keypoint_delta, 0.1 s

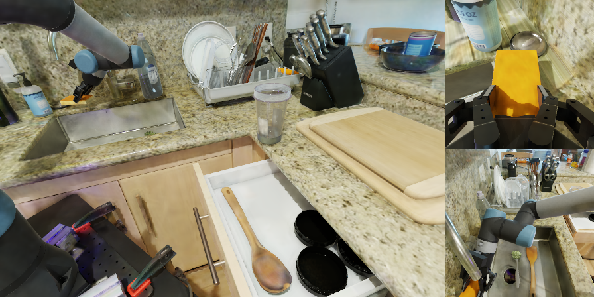R -652 303 949, -71 70 5, 6 0 100, 52. Camera 509, -3 54 84, 100 6 0

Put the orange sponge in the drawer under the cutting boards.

R502499500502501540497501461
